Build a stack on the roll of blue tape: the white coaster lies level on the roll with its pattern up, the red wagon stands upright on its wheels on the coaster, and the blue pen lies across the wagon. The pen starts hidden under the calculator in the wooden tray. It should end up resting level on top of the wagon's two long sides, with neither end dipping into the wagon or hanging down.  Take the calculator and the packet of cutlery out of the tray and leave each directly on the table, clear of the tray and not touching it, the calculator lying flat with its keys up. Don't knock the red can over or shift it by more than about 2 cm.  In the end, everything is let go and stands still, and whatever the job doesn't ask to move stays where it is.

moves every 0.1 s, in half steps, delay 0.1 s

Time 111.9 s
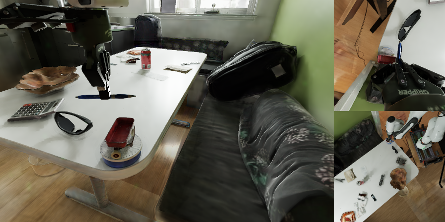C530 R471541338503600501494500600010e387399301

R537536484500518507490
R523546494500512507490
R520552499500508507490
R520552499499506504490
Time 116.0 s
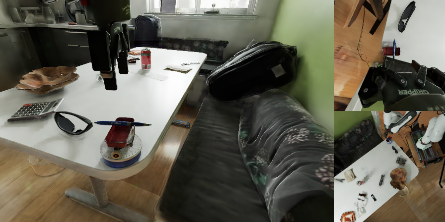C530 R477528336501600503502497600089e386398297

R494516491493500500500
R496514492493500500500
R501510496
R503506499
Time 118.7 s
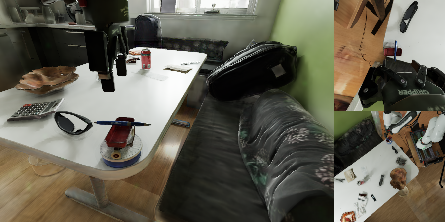C530 R477531335501600500503500600089e386398298

done
